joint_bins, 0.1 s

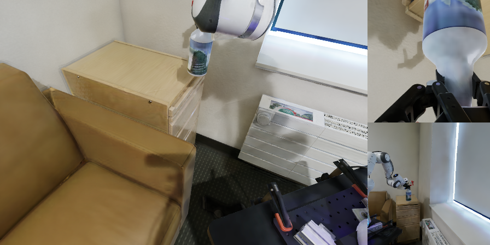R joints 14 29 0 -121 25 203 -17, 736 108 254, 78 3 -63, -3 100 1, 36. Camera 59 421 483, 67 -26 -70, -32 -95 5

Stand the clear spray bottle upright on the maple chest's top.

132 132 126 134 129 125 128 1
